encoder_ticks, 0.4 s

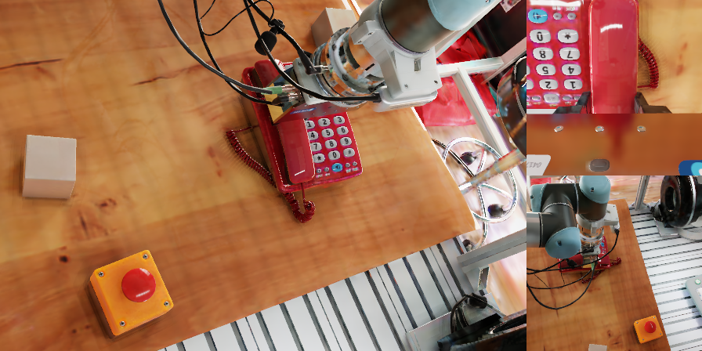R joints 1 -76 94 -101 -90 4, 525 121 79, -11 1 -99, -6 -100 0, 48. Camera 803 -373 762, -24 50 -83, 38 84 39
2059,1180,3119,899,1023,2095,48

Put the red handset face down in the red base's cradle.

2059,1184,3131,886,1022,2096,4
